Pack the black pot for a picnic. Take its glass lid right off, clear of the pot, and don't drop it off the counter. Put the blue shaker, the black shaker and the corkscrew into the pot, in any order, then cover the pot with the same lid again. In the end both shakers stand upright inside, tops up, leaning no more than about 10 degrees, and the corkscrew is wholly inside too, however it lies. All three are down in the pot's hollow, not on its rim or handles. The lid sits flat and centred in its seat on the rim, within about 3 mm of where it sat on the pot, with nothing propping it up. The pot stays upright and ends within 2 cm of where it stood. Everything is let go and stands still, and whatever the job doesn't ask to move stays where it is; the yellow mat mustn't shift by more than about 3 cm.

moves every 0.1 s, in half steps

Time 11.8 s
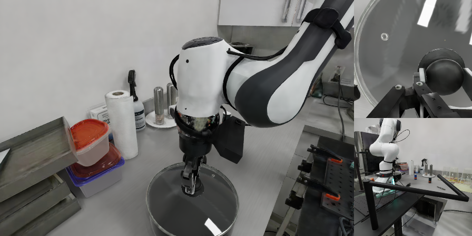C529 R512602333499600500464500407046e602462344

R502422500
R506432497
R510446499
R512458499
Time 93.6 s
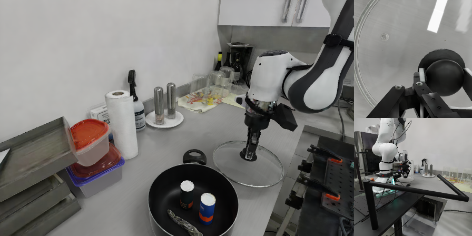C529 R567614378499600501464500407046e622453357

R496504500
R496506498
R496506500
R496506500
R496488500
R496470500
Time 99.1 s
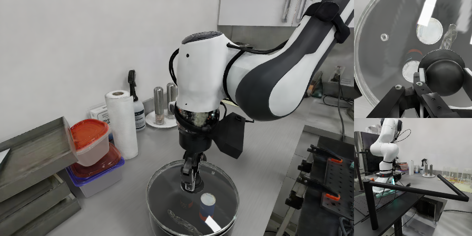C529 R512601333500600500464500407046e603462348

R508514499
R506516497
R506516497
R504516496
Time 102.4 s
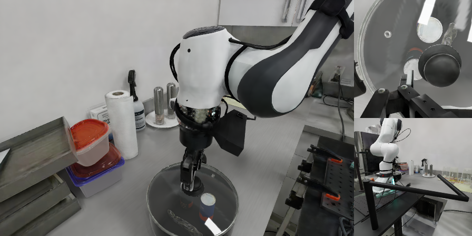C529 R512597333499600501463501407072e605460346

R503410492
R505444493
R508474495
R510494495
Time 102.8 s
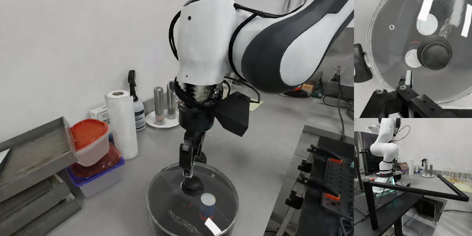C529 R512587333498600502463501407074e610456344

R510500495
R507502493
R507500493
R506500495
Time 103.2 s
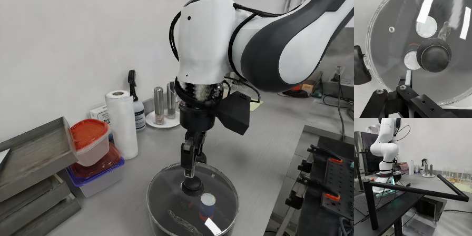C529 R512587333499600500464500407074e611456345

R504500496
hold
hold
hold
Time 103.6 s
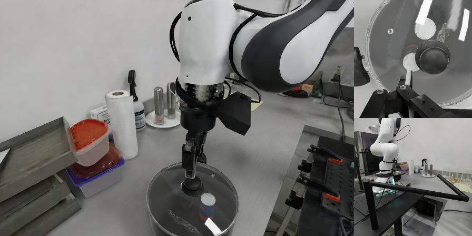C529 R513588332499600500465499406074e611456345

hold
hold
hold
hold
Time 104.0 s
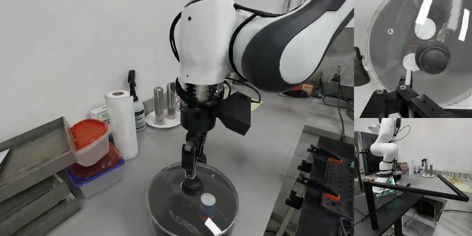C529 R513588332499600500465499406074e611456345

hold
hold
hold
hold
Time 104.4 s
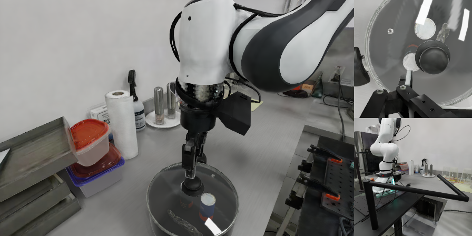C529 R513587332499600500465499406074e611456345

hold
hold
hold
hold
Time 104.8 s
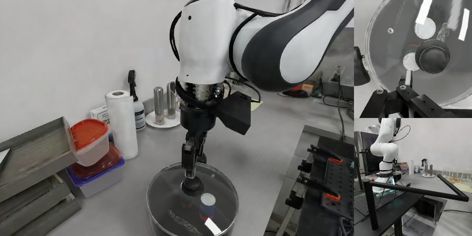C529 R513587333499600500465499406074e611456345

done
